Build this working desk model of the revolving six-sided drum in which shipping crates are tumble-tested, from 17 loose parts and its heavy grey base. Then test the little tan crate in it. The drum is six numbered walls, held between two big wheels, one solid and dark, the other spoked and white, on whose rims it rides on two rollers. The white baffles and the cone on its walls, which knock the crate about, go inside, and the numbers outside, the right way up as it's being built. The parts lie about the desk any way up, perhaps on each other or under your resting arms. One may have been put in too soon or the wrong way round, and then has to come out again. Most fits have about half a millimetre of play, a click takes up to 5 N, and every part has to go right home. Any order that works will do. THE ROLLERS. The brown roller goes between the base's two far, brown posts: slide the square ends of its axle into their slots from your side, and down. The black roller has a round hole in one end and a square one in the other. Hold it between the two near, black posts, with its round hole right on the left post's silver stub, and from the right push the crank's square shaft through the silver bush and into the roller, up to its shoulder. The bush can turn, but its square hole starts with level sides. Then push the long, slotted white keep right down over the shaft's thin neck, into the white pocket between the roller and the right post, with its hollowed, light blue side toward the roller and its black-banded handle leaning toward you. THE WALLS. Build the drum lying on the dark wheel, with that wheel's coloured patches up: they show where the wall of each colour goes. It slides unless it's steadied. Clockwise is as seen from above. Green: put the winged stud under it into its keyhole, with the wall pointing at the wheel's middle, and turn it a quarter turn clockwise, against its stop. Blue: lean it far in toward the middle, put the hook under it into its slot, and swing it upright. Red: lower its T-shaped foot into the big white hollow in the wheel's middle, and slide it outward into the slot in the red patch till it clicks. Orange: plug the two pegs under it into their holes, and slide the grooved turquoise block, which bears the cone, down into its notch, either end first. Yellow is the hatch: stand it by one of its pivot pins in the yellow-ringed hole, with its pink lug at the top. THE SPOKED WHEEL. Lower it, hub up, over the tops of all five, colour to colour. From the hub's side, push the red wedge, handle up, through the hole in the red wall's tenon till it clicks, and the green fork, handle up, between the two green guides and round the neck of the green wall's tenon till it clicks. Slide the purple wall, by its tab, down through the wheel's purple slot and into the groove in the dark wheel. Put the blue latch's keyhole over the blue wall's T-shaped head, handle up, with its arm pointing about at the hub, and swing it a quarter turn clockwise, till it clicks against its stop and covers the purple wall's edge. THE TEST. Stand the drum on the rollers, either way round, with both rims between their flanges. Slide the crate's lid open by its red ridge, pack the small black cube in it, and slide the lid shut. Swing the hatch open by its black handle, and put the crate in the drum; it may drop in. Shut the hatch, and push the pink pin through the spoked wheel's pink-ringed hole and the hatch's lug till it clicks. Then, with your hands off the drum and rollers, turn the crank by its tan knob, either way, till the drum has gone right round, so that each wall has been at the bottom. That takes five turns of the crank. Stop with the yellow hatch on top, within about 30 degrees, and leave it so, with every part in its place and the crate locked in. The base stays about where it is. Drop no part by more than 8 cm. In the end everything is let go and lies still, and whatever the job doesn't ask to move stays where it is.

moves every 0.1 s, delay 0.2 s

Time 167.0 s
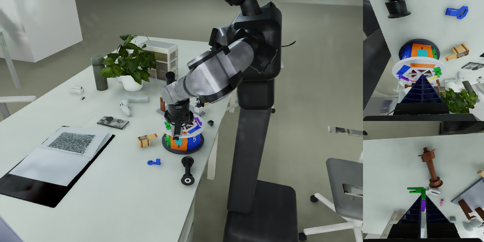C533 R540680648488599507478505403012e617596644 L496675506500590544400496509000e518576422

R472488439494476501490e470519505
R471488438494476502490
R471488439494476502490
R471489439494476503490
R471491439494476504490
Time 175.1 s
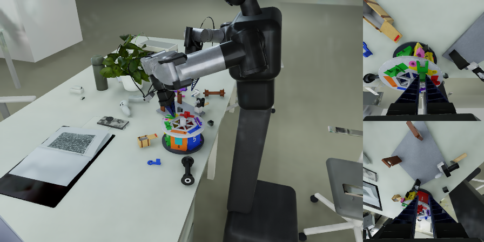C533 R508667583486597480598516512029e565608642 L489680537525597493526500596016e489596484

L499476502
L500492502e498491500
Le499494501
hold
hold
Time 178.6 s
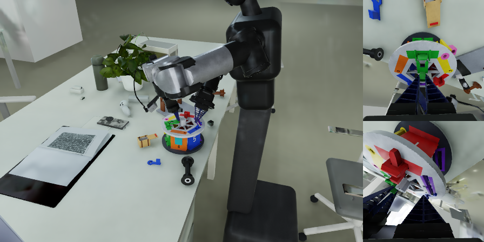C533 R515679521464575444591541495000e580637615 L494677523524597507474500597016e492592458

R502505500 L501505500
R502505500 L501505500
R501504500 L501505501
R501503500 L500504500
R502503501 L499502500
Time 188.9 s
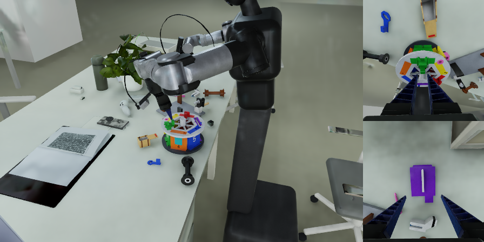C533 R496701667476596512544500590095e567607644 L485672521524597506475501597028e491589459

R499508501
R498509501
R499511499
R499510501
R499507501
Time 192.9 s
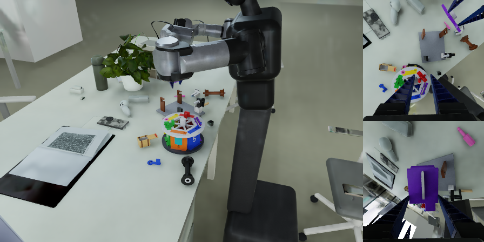C533 R488657606476583449588541524077e567604645 L491643557489592538585489552044e487579469

R494464449481509491490 L506476530503525521500
R496475464487507494490 L507478530502524522500
R497485478492504497490 L507480530501523522500
R498494490496501498490 L506486521500517515500
R499499496 L504492512500510509500
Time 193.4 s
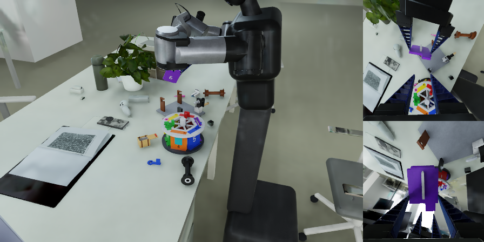C533 R486643586477570432595531500077e564607642 L494631573475583550597523510044e486573479

L501497506500504504500
L502499502
hold
hold
hold
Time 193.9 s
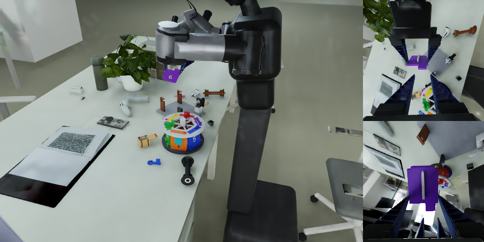C533 R486642585478569431595531500077e563607642 L495629576473581552595531501044e486571484

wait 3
L497508505
L495513509500501500500
L495513507
L496510505
L497509505
L498509505
L498508505
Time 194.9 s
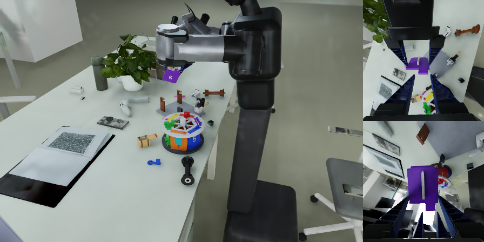C533 R486642585478569431595531500077e563607642 L493634579474581552595531500044e486574486

L498507504
L497507504
L497507504
L498505503
L500503501500500500468
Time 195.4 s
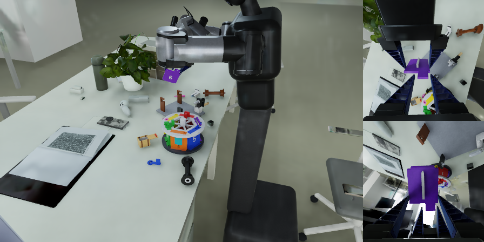C533 R486642585478569431595531500077e563607642 L492638582474581552595531501044e486576487

L500501501500500500468
L500501500500500500480
L499500500500500500484
L499500500500500500484
L500500500500500500484
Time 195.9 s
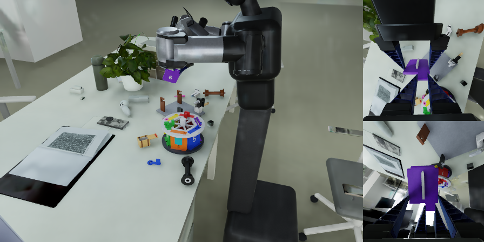C533 R486642585478569431595531500077e563607642 L492638582474581552595531500028e486576488

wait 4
R500499500500500500519
R500499500500500500519
R500500500500500500514
hold
hold
hold
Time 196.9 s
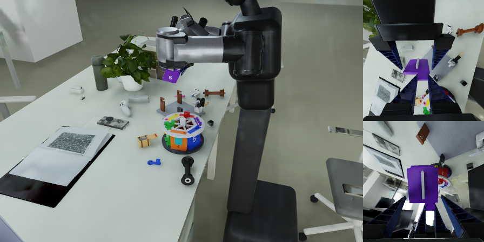C533 R486642585478569431595531500095e563607642 L492638582474581552595531500028e486577488

hold
R501496504
R502492508
R502489512
R502490511
R502490511
R502489512
R502489513
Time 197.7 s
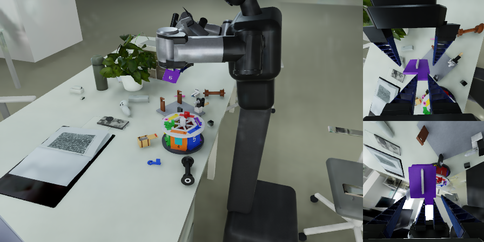C533 R488638589479569431595530501095e564605644 L492638582474581552595531500028e486577488

R502490511
R501494507
R499498503
hold
hold
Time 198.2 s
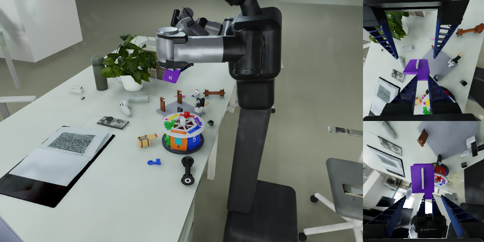C533 R489635592478569431595530500095e565603645 L492638582474581552595531500028e486577487

L503501493500493495490
L507502485499486490490
L512502477499479485490
L514502473499474482490
L515502472498473481490
L515502472498472482490
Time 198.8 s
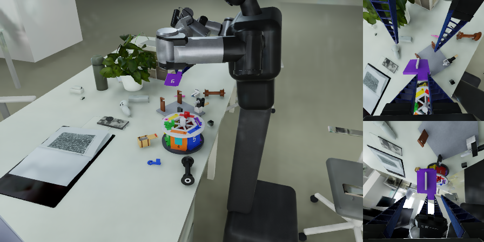C533 R489635593478569431595531500095e565603645 L496639573477587543595511529028e486577486

L514502471497471484490
L515503471496471484490
L515503471496471485490
L514503471496470486490
L515505471495469488490
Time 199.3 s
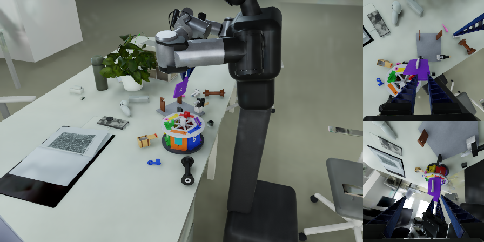C533 R489635593478569431595531500095e565603645 L503641558485595528565488575028e486579482

L515506471494469489490e500494491
L515508470493470490490e500492490
L513509470493469491490
L515518470492469492490
L516526469491469492490
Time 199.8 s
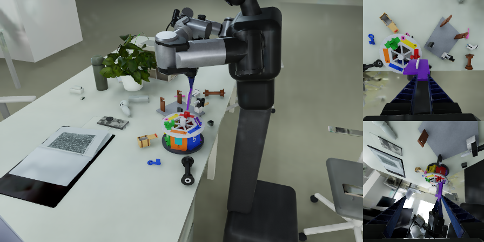C533 R489635593478569431595531500095e565603645 L511644543494599511510489599028e486579477

L512522477493478495490
L507515486496488497490e500498494
L504507494499495499490e500494497
L501502497
hold
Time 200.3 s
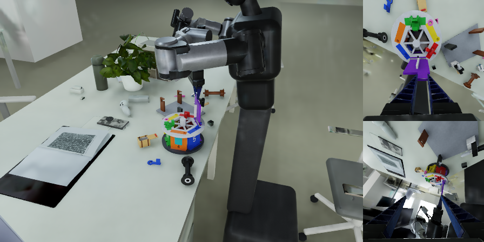C533 R489635593478569431595531500095e565603645 L516653533499600501475499597028e487581474

hold
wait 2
L501501500499500499490
L501504500
L500507500
L501508500
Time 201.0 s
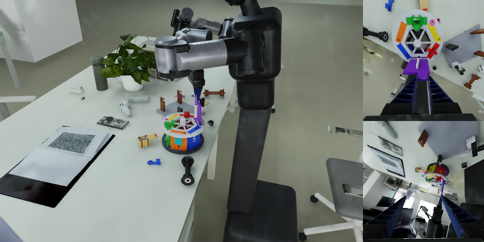C533 R489635593478569431595531500095e565603645 L516653533500600500475500597028e487581474

L501508500
L501508500e500499500
L501506499e500498500
L500502499
hold
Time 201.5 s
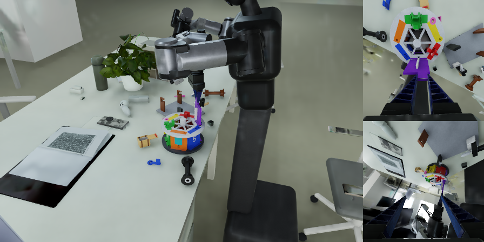C533 R489635593478569431595531500095e565603645 L516657533500600500475500597028e487582474

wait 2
L500510500
L500519500
L500524500
L501523500
L501523499
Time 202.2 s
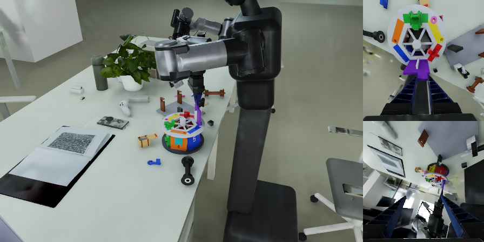C533 R489635593478569431595531500095e565603645 L516663533500600500475500597028e487585474

L501523499
L501522499
L501519499
L501515499
L501512500
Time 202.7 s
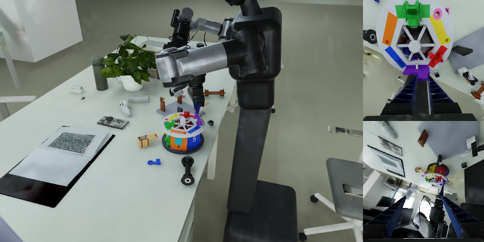C533 R489635593478569431595531500095e565603645 L516673533500600500475500597028e488591474

L501510500
L501509500
L501509499
L501506499
L501506500
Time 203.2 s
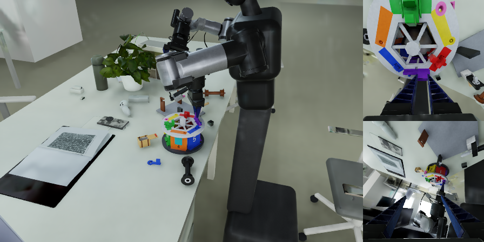C533 R489635593478569431595531500095e565603645 L516678533500600500475500597028e489594474

L501507500
L501506500
L501503500
L501502500
L501502500
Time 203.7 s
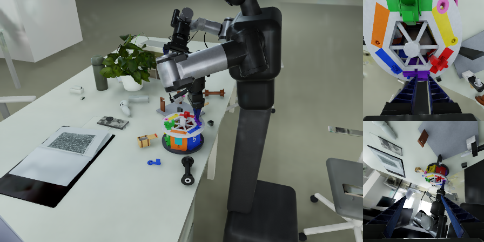C533 R489635593478569431595531500095e565603645 L516680533500600500475500597028e489595474

L501502500
L501502499
L501502499
L501502500
L501502500
L501502499
L501502499
L501502500
L501502500
L501502499
L501502499500500500514
L501502500500500500513
L501502500500500500510
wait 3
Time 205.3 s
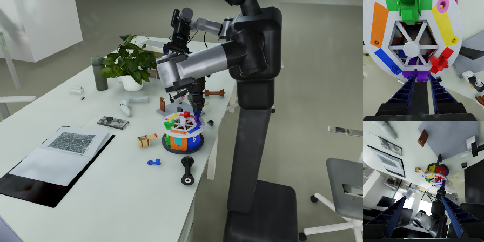C533 R489635593478569431595531500095e565603645 L516680533500600500475500597039e489594473

L500489500
L500477500
L492468495500491500488
L487467489500481500488
L482474483501473501493
L481482480501469501500
L481491477500467500500
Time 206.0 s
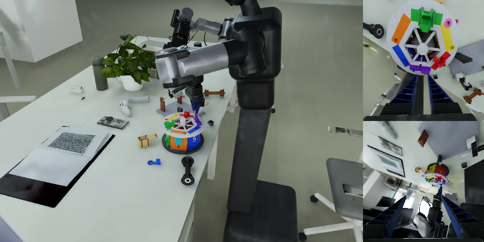C533 R489635593478569431595531500095e565603645 L512668529500600500452500587029e489588467

L480496478500467500500
L481501478500467500500
L481503478500467500500
L481504477500467500500
L480505477500467500500
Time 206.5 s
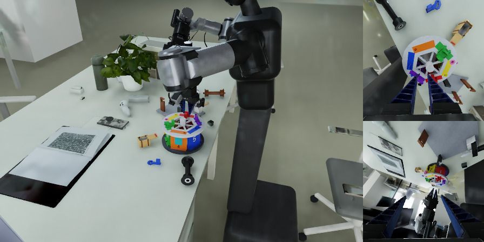C533 R489635593478569431595531500095e565603645 L502666517501600500410501543029e493583451

L480506477500467500500
L479506477500466501500
L479506477500466501500
L480506477500467500500
L479507477499467500500
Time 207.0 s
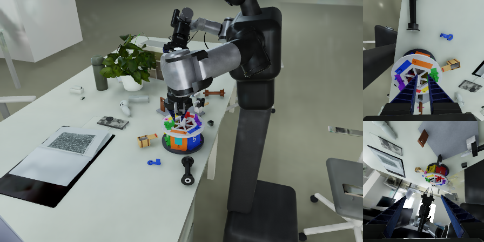C533 R489635593478569431595531500095e565603645 L493669505500600500402500482029e499581440

L479508477499466500500
L479509477500466500500
L479510476500467500500
L480518476500467500500
L480526476500466500500
